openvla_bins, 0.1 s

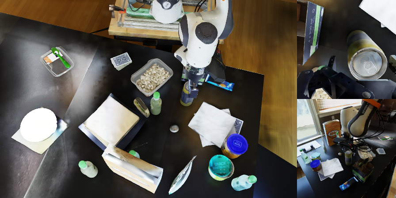R 177 -49 1001, 1 44 90, -1 90 -44, 88. Camera 1001, 0 -45 -89

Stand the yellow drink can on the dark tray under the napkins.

128 128 128 128 128 128 255
